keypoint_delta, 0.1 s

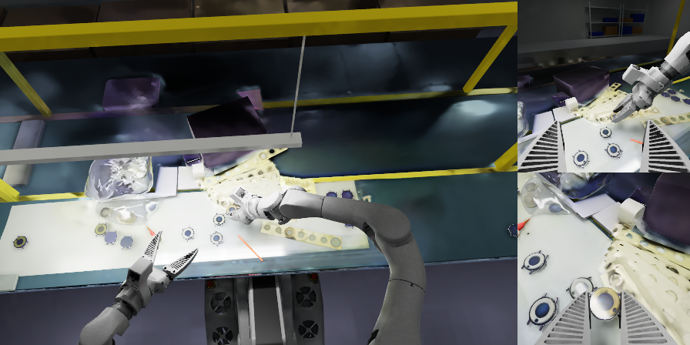R -107 1234 537, -48 81 33, 57 0 82, 45. L -253 1031 339, 37 41 83, 91 0 -41, 119. Camera 1301, 0 87 49, 100 0 0

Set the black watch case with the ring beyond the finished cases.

R476503498506502504501503494 L500500500504500498496500502
